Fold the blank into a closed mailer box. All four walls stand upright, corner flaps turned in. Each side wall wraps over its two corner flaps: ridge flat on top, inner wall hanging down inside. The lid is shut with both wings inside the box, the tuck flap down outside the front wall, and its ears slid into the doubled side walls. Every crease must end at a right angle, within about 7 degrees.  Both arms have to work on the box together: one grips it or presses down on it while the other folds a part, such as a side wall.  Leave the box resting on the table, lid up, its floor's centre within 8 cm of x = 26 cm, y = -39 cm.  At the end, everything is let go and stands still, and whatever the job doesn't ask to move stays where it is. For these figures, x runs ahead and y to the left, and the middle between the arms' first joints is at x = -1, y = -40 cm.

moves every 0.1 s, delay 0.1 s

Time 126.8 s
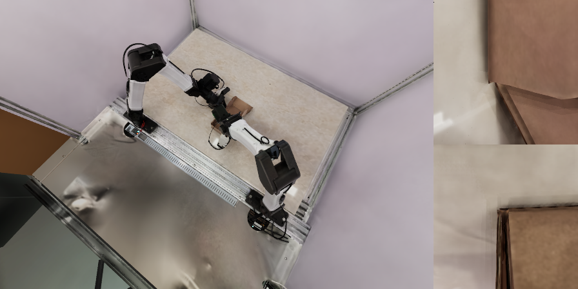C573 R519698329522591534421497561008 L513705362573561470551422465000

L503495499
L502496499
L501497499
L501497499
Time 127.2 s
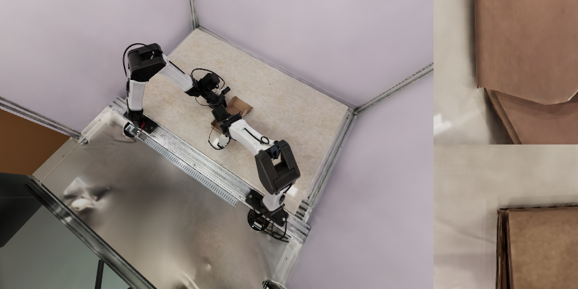C573 R519698329522591534421497561008 L514704362574560470550421464000

L500498499
hold
L503498499
L506496499
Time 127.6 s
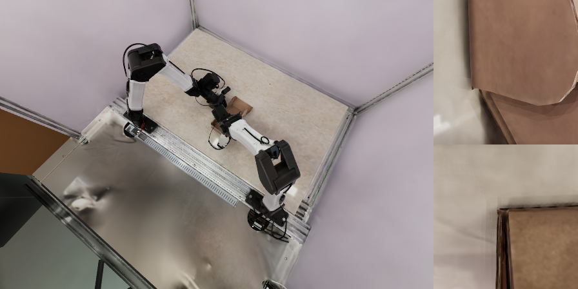C573 R519698329522591534421497561008 L514704361574560470549421464000

L509494501
L509494502
L513493512498500501500
L518490521497500501500
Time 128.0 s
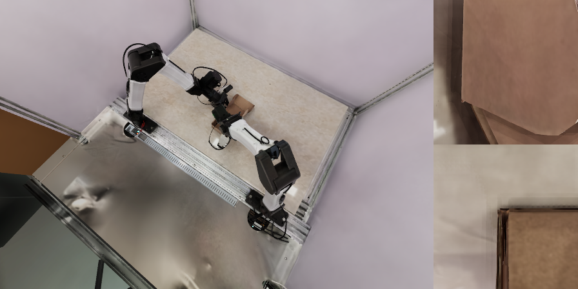C573 R519698328523591534421497561008 L518700362576558470547419464000

L516492522497500501500
R498500501 L510487518493502498500
R498501501 L501484513489503495500
R498501501 L497478504486505492500
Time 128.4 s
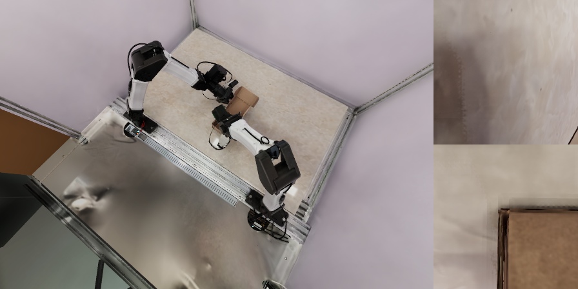C573 R519698328523591534421498561008 L524695366578554467543417466000

R498500501 L496471498484506488500
R498500501 L494466492488506491500
L491464488492507495500
L486468486495505499500
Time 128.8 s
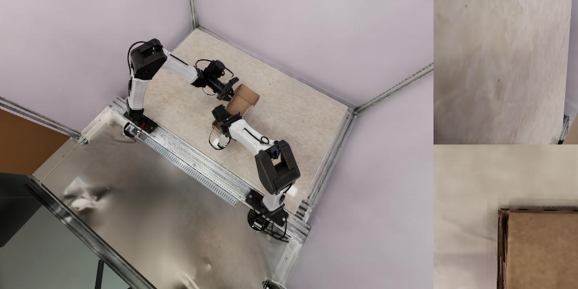C573 R519698328523591534421497561008 L525689366580543457535410475000

L483466484498503499500
L484471485
L484482487
L487493487498501503500
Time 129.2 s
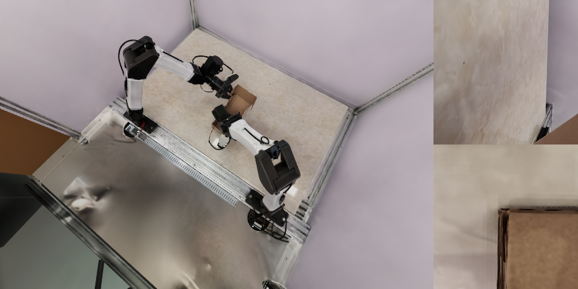C573 R519698328523591534421497561008 L523679364580539455531408475000

L487500487498501504500
L487500489499500504500
L488499491499500504500
L490497494
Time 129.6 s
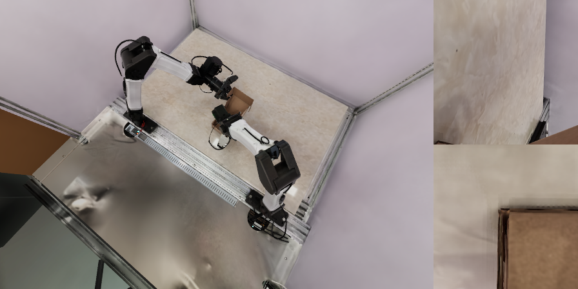C573 R519698328523591533421497561008 L521679361579540454532408476000

L491497496
L492498497
L492498497
L493498497
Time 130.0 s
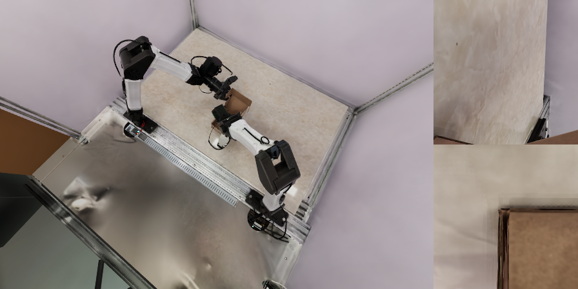C573 R519698328522592534421497561008 L520679360579540453533409477000

L495500499
R501501499 L498502500
R502501499 L500504502
R502501499 L500504502
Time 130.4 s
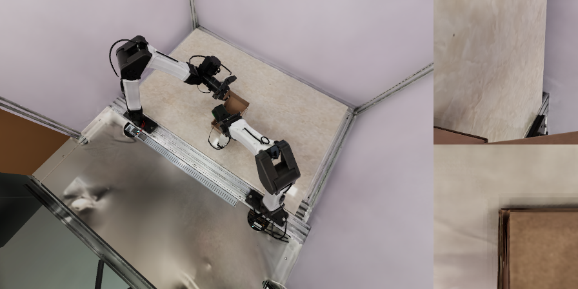C573 R518698329522591534421496561008 L519677360578541453534409477000

R502501499 L500503501
R501501499 L500502501
R501501499 L500502501
R501501499
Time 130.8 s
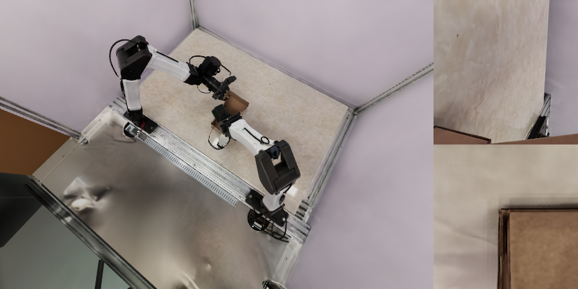C573 R518698329522591534421496561008 L519678360578541454534409477000

R501501499
R501501499
R501501499
R502501499
R502501499
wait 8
R500501499499500500506
R501501499499500500506
R500501499499500500506
hold
hold
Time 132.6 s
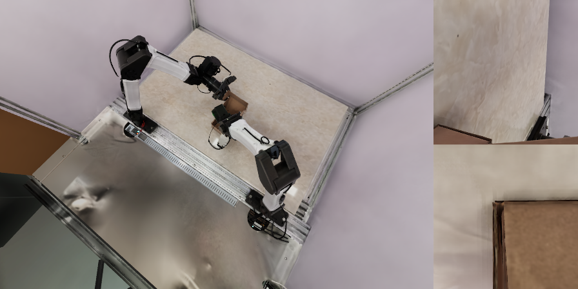C573 R519698329522591534421496561013 L519678360578541454534409477000

hold
R500501500500500500510
R500501500500500500510
R500500500500500500507
hold
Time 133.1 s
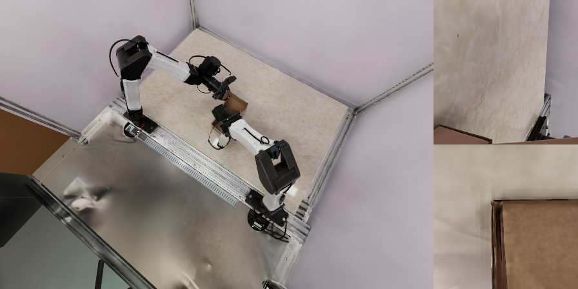C573 R519698329522591534421496561022 L519678360578541454534409477000

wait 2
R497489495
R495477491
R493466487
R490454487502502501500
R479456485505502504513
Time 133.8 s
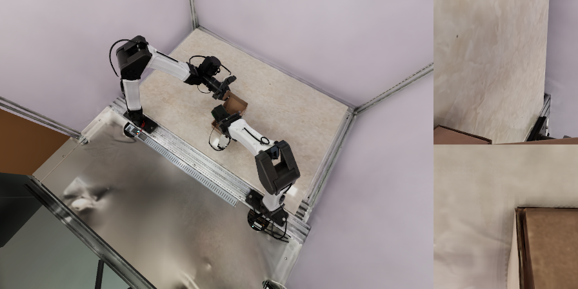C573 R519697326524592531420500561023 L519678360578541454534409476000

R472464483507503505513
R467476479507503505520
R465483479507503505513
R467495490507504505527
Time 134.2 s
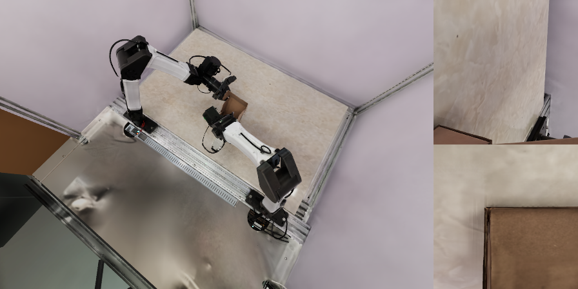C573 R510689321521592534420496559043 L519678360578541454534409477000

R470504500506504504520
R475510508505505503513
R478512511504504503500
R484512512504503503500
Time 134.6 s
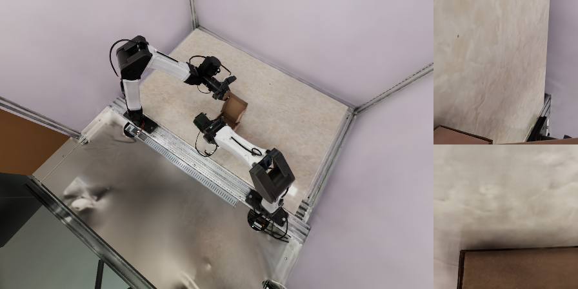C573 R502693319521591535420495560066 L519678360578541454534409477000

R489507512505502504500
R492504514505502504500
R494502512505502503500
R496503510504502503500
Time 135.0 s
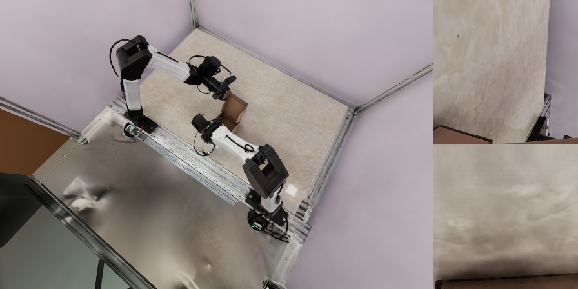C573 R500697320520591536421494561066 L519678360578541454534409477000

R498503509503501502500
R499504509503501502500
R501507509502501501500
R501509509
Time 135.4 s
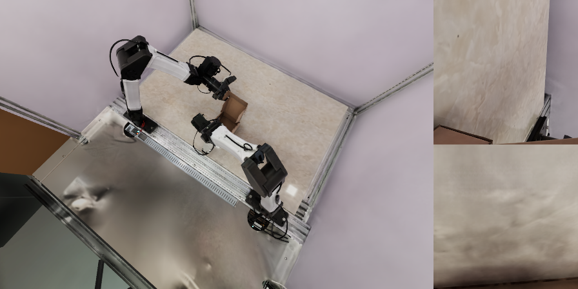C573 R499698322519591537421492561066 L519678360578541454534409477000

R501507507
R501504505
R500501504
R501500503
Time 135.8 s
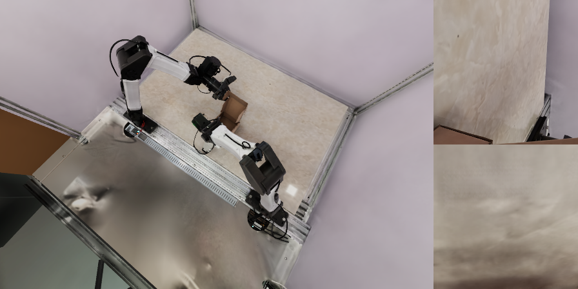C573 R500700323520591537422492562066 L519678360578541454534409477000

R501500503
R501500502
R501500502
hold
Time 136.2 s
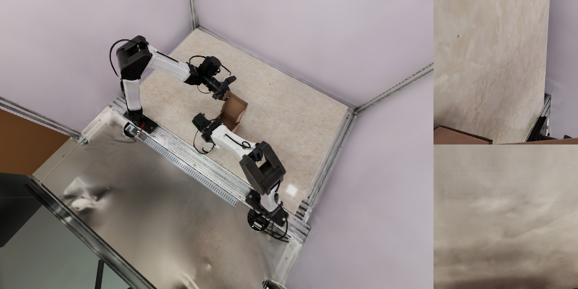C573 R500700324519591538422491561066 L519678360578541454534409477000

hold
hold
hold
L499499493500501500500
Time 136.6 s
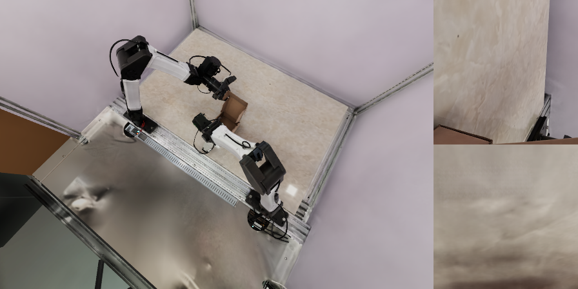C573 R500700324519591538422491561066 L519678360578541454534409477000

L498499486500503500500
L493500480500503500500
L489500475500503500500
L486490473500503500500
L487474474501502499500
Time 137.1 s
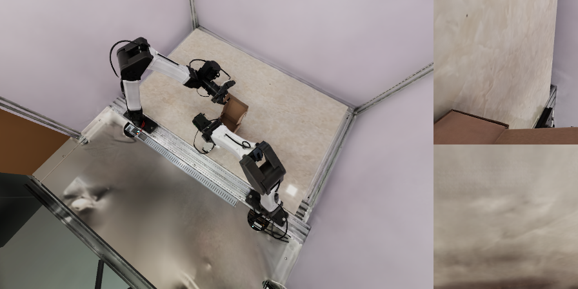C573 R500700324519590538422491561066 L516682355575544451537410476000

L491465480502501497500
L491468484501501497500
L491481489
L490492491
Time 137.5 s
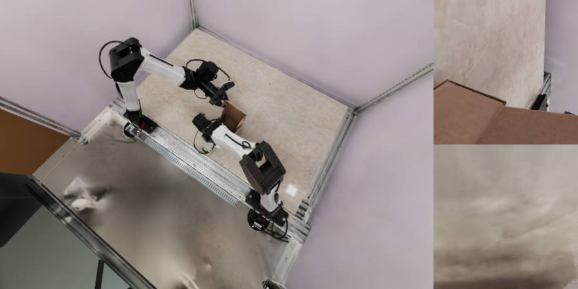C573 R500700324519590538422491561066 L514675349576542450532409474000

L490495490499500503500
L490491489
L492488490
L494487493
